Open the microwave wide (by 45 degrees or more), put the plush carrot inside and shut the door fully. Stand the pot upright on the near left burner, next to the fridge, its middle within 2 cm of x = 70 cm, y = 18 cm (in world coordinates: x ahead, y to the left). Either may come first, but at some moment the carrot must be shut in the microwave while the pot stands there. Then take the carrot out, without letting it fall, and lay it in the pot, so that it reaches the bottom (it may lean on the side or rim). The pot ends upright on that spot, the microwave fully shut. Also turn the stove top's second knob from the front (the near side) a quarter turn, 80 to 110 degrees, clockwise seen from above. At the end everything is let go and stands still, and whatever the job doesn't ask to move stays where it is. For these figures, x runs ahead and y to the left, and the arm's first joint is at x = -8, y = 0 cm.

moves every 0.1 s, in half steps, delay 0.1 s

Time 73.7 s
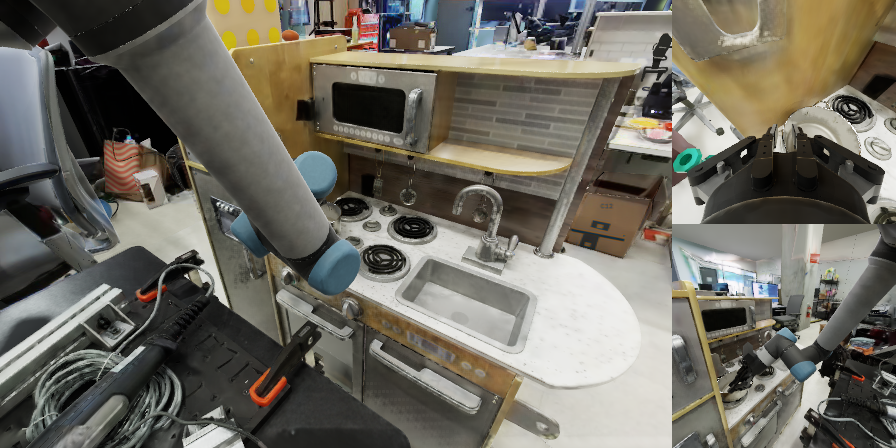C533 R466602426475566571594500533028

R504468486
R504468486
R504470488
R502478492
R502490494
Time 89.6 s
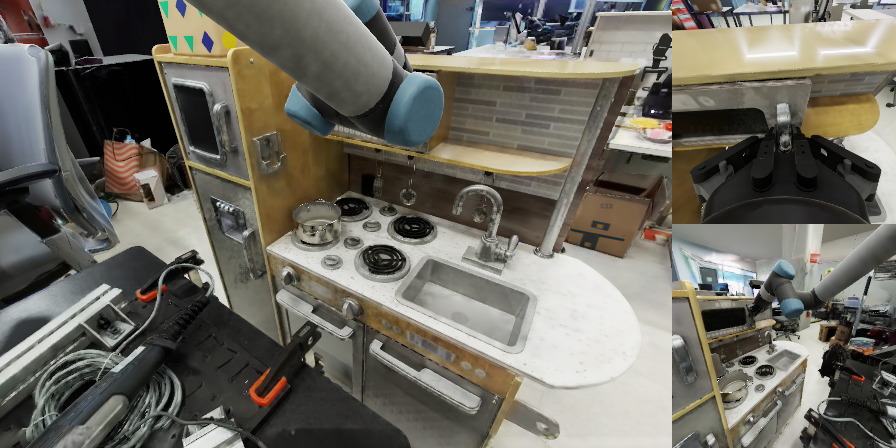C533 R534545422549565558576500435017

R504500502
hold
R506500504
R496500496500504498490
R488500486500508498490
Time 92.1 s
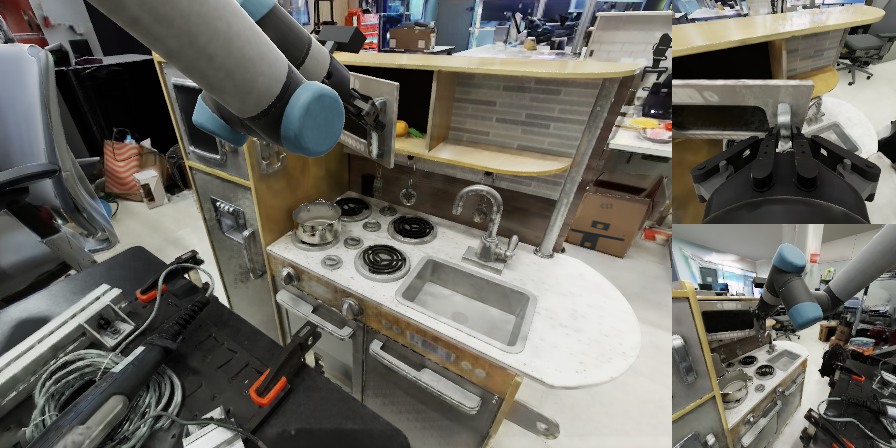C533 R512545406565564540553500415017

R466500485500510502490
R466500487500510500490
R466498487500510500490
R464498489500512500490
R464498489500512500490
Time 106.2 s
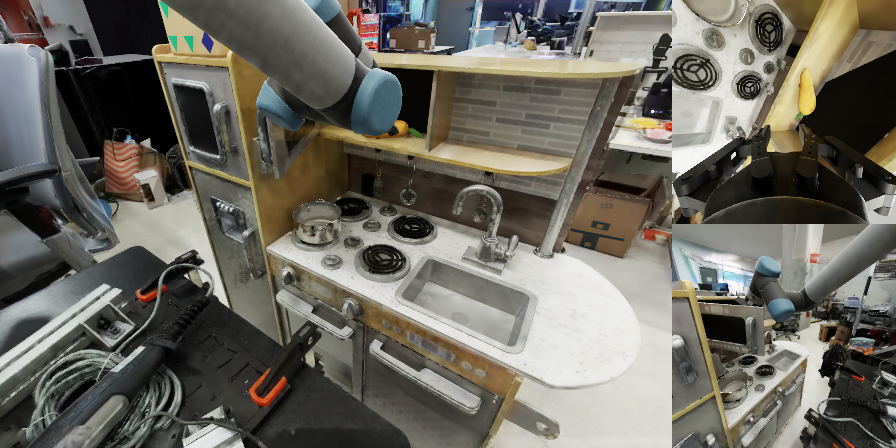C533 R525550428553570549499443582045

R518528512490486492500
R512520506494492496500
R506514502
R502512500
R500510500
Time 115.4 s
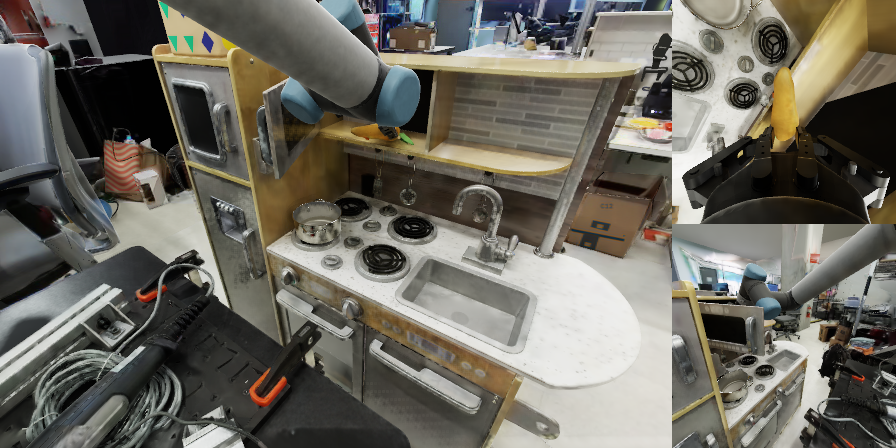C533 R524558439538579548492451587030

R435496449489500536490
R468498475496502516490
R492500494
hold
hold
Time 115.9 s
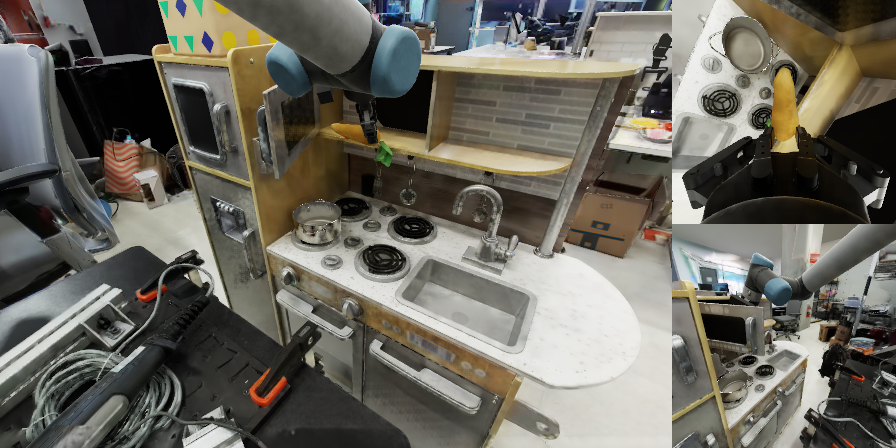C533 R514557431522587543501456590031

hold
R494512502498500506490
R478542508496496518490
R458582515489494534490
R436618517485494548490
R418634515481496558490
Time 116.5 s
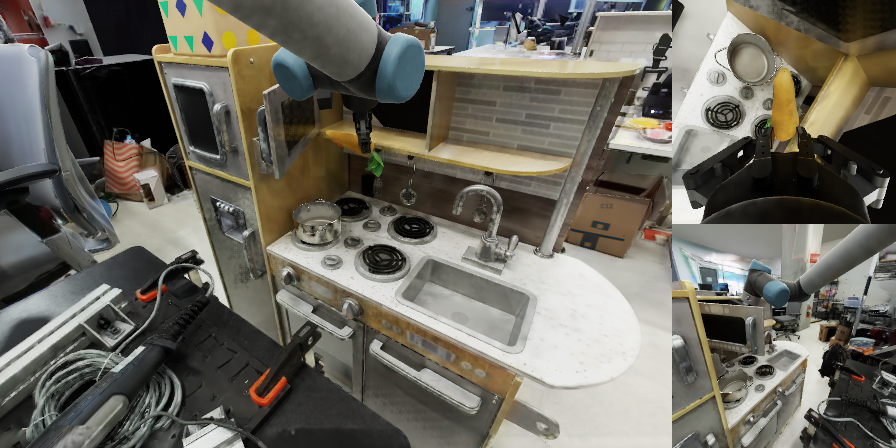C533 R509565432509591540505460591031

R404634510479498564490
R402622506479500564490
R410602502481502558490
R424578501485502548490
R450550501489502532490
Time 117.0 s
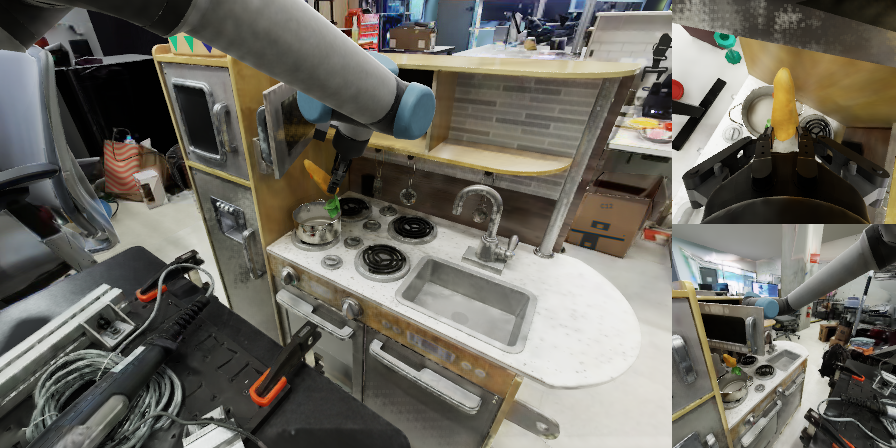C533 R489591434466590526519479596030

R476526502494500514490
R492512500
R498508500
R498506500
R498504502
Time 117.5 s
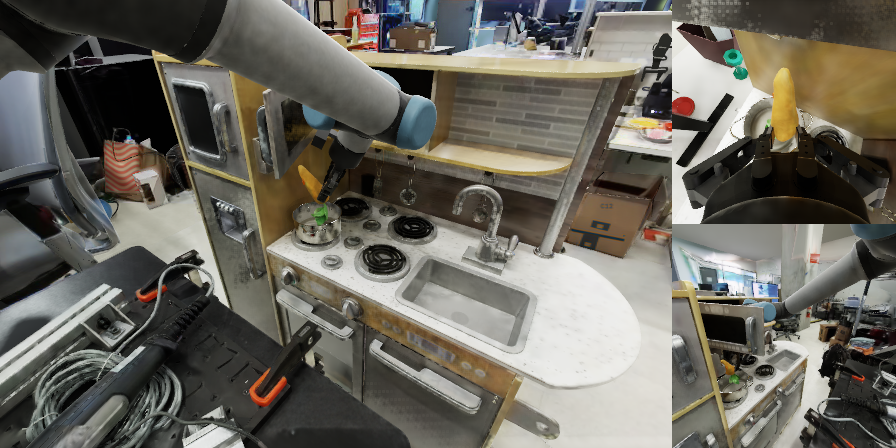C533 R484595434457587523521485597030

R498506500
R498504500
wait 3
R496514502
R492524502
R488532502
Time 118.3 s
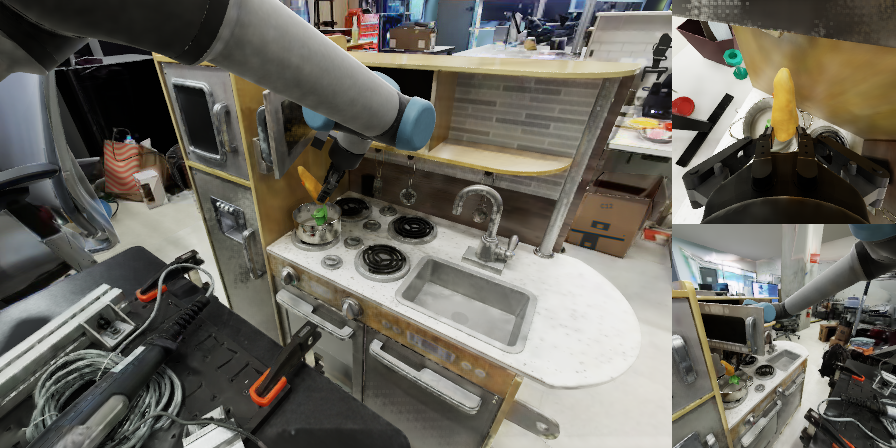C533 R484596434457587523520485597030

R488532502
R486534502
R486534502
R486534502
R486532502
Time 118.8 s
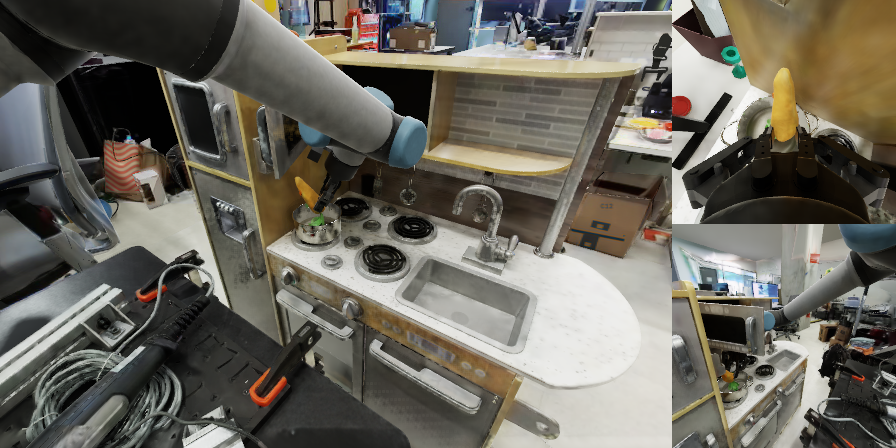C533 R482603435457588523520485597031

R488532502
R488534500
R490534502
R490534502
R494522502
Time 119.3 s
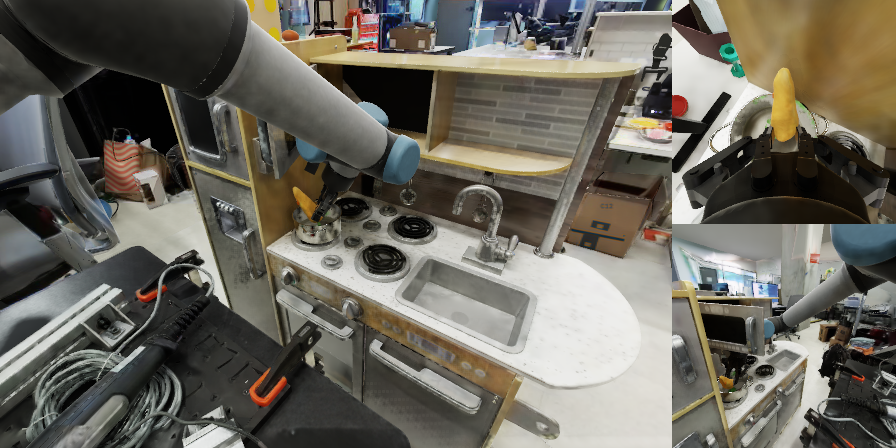C533 R479610435457588523520485597031

R496512500
R498510500
R498516500
R498518502
R498514502
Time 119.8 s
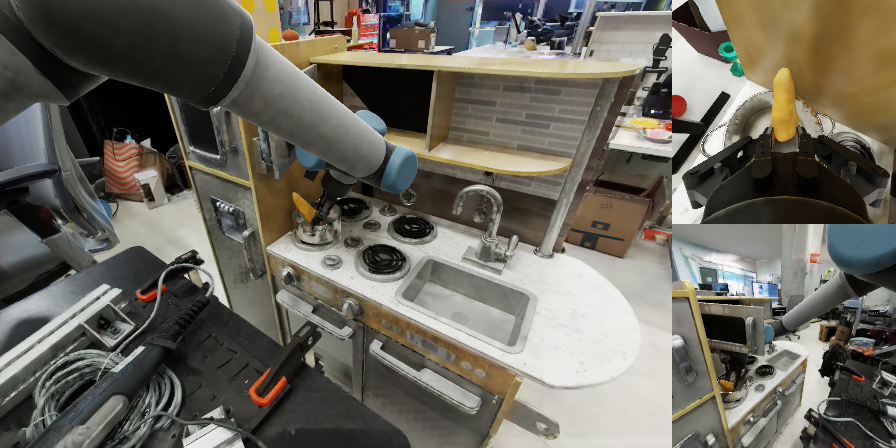C533 R479614435457588523520485597031

R498508502
R500504502
R500502502500502502514
R500502500500502502514
R498500500500500502514
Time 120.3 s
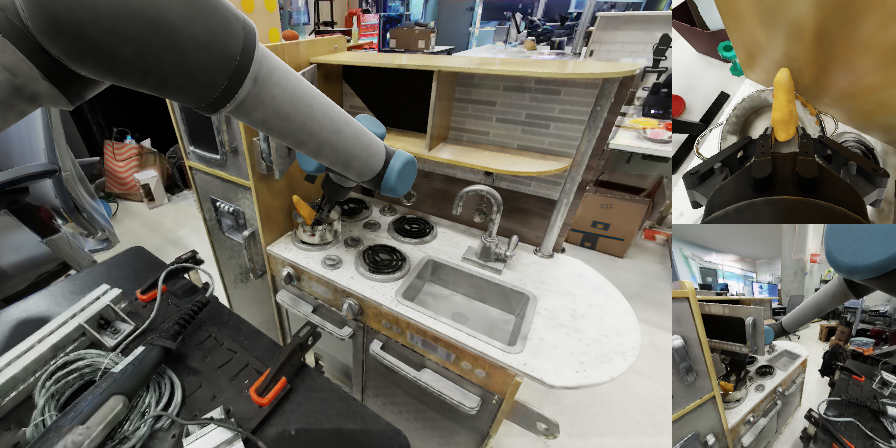C533 R479616435457587523521485597033

R500500500500500500508
hold
hold
hold
hold
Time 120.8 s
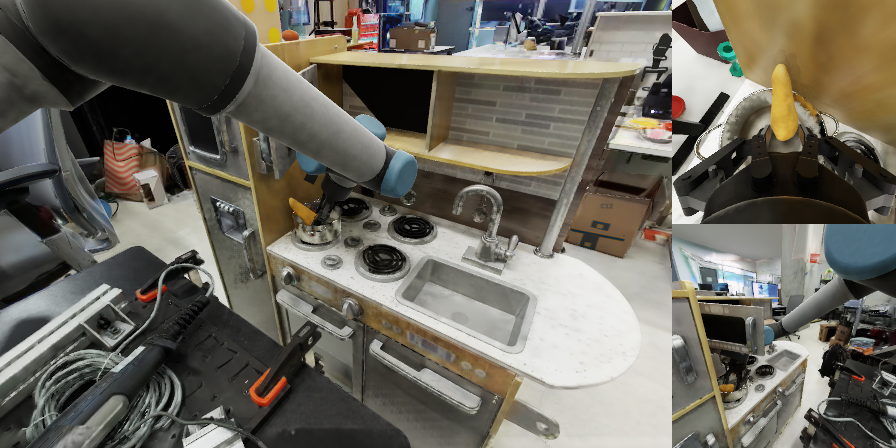C533 R479616435457587523521485597044

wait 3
R504488498
R508478496
R512468494
R512466494
R512464494
R514462494
R514462494
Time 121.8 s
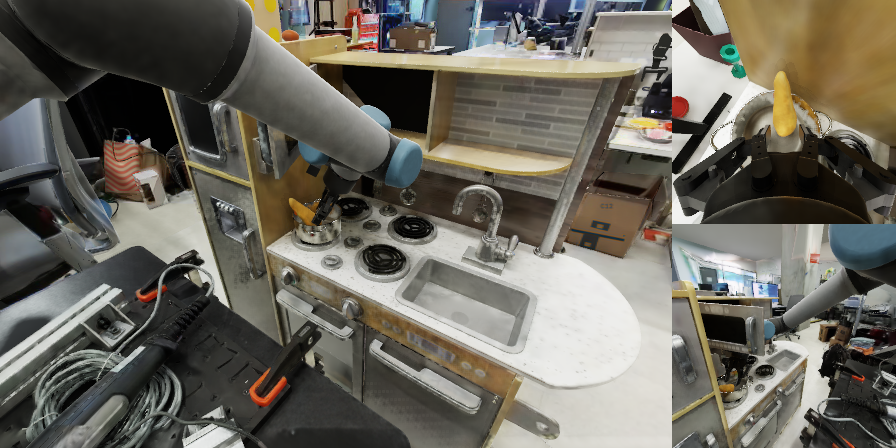C533 R480610434457587523521485597044

R514462494
R514462494
R516460494
R516460494
R512470496
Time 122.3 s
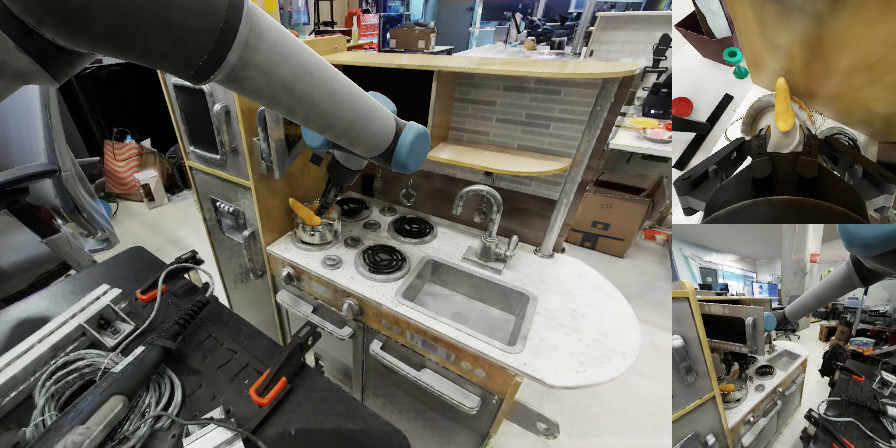C533 R483603433456587523521485597044

R514472494502500498460
R518470492502500498460
R522464488502500498460
R522464490500500500473
R522466490500500500490
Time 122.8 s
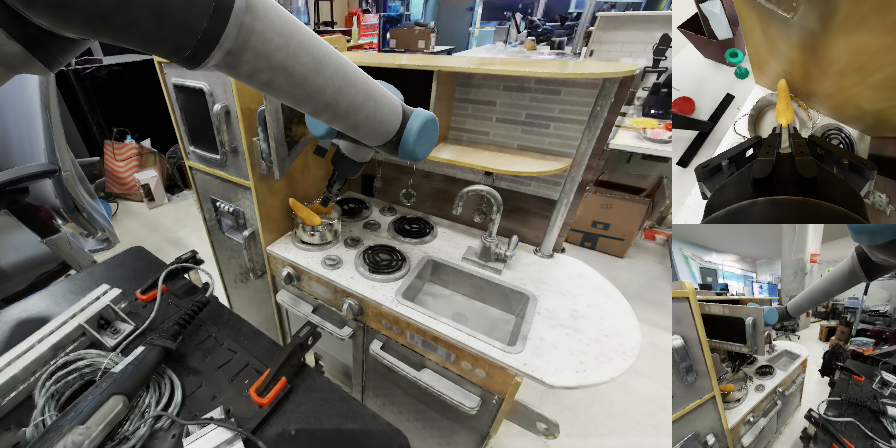C533 R485598431457587523521485597007

R522466490
R514474492
R510482498
R506490500
R506490502
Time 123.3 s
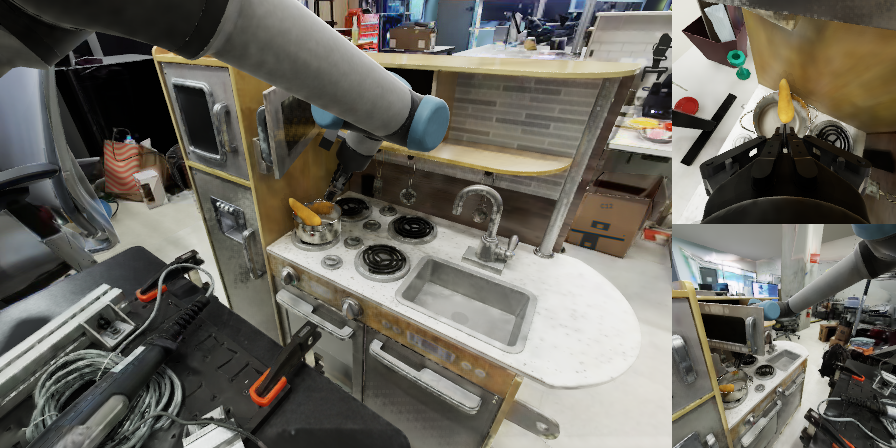C533 R488594429456587523521485597001

R504492500
R504492500
R502496500
hold
hold
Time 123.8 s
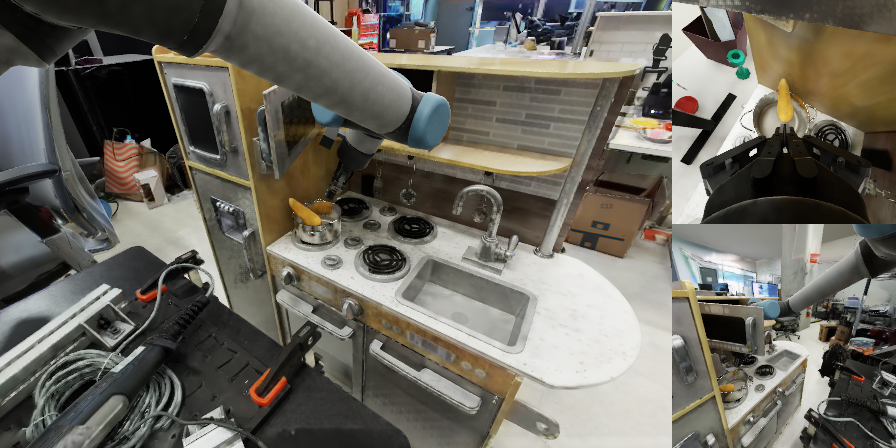C533 R488593429456587523521485597001

hold
R502488500500502496499
R504458500500508492499
R504414498502518486499
R502372494502528480499
R496338486506538474499
R490310476508546470499
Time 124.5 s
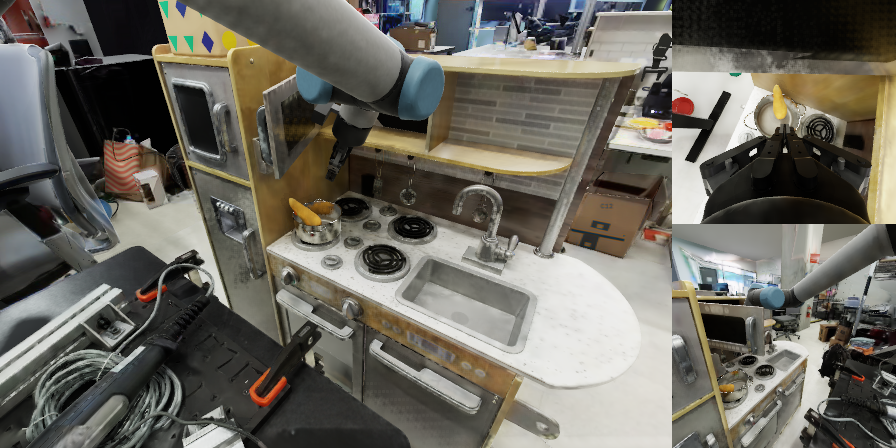C533 R490581429466590528529482594001

R479290464514552470499
R467286449518556472499
R453288437526558474499
R443302427530556477499
R437320421532552481499
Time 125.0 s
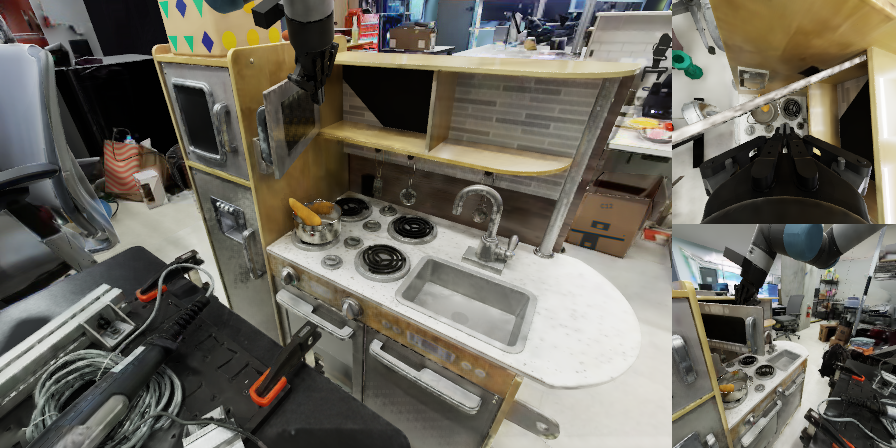C533 R484530418505588547559459570001

R437346421532548485499
R443376429530540491499
R453410443526530492499
R469448463516518496499
R484480484508508498499
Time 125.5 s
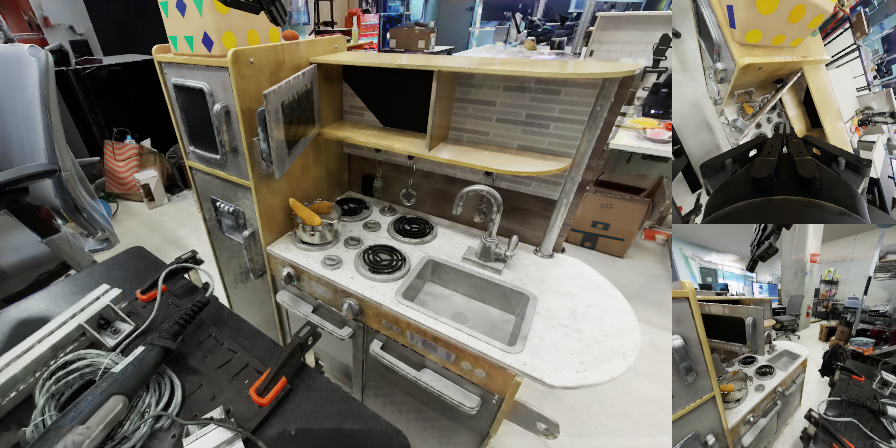C533 R472499402531573560571440537001

R494498498
R496504502
R496504502
R498504500
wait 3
R498510506498502500499
R496534516498510500499
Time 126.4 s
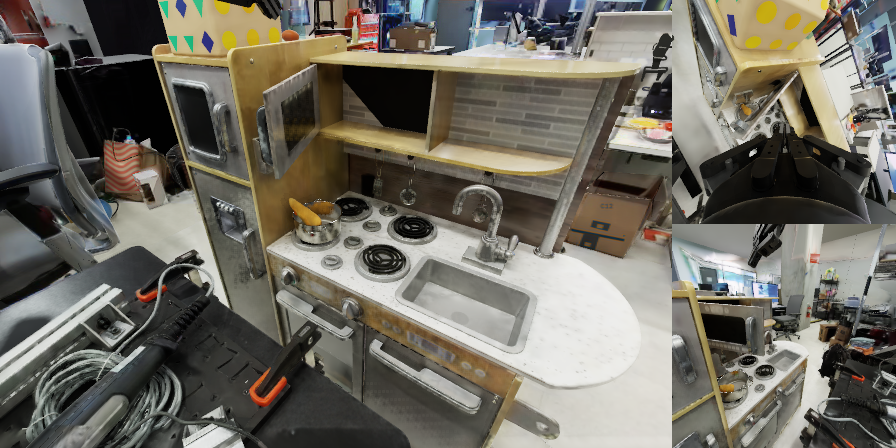C533 R471498401533572561571439534001

R492568530496522496499
R483594540498534494499
R471608542500540490499
R461610537506544488499
R452604529508542486499
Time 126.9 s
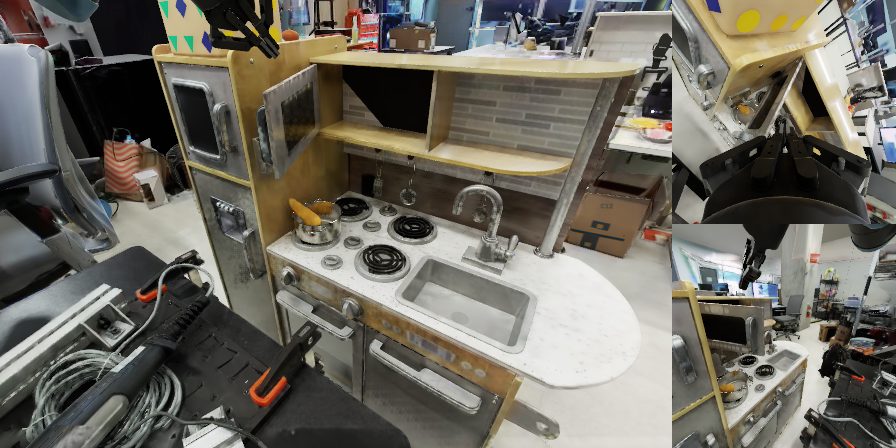C533 R467515408548570552574435518001

R448590521512538486499
R452568511510530488499
R468544503508520492499
R486522500504510498499
R496510500
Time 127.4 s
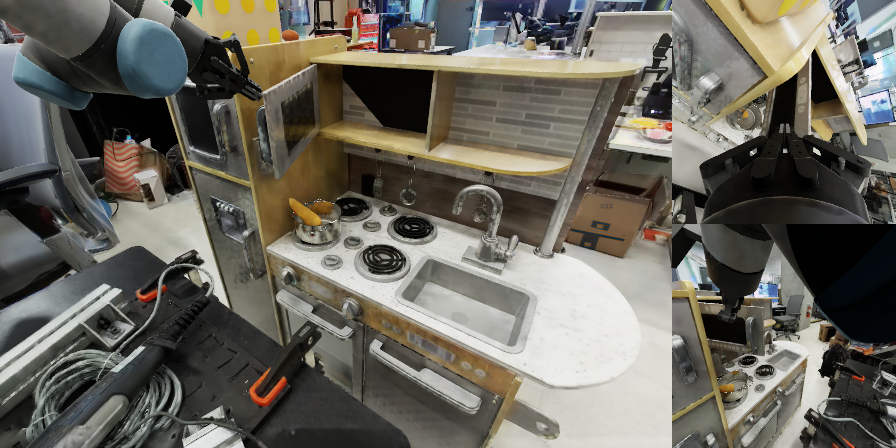C533 R458530411566562543570429496001

R500504500
hold
R502504500
hold
hold
hold
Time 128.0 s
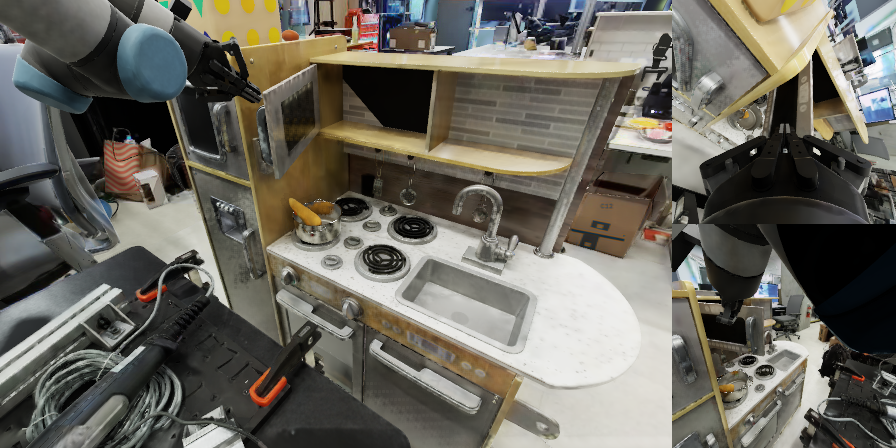C533 R457531411566562543570429494001

hold
R512500498
R524500494
R532500493
R528500494
R528500494500498498499
R528500492500496498499
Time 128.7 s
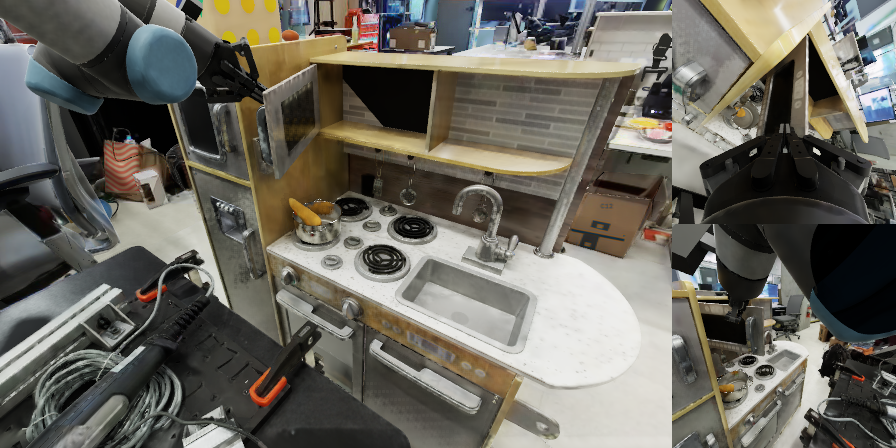C533 R462531410566562543570429494001

R532498491
R532500491500496500499
R522498494
R522498494500496500499
R524498494
